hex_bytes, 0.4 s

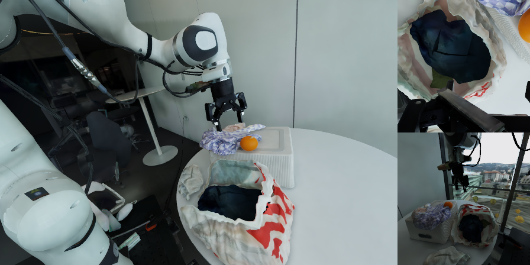R 68 233 532, 6 99 -11, 90 0 43, 88. Camera 557, -8 40 91, 98 20 0

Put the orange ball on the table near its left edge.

A09B44A257FD9417AF002
